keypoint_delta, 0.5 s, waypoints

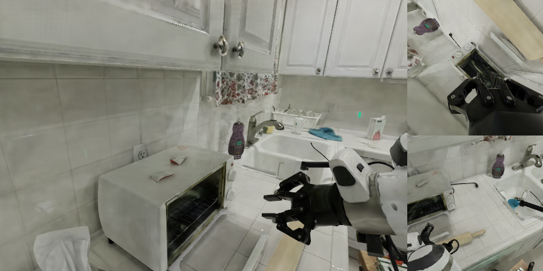R 159 285 402, -56 52 64, -22 66 -72, 37. Camera 471, 1 29 96, 100 -4 0

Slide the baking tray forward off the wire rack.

R445498547520547490483516448
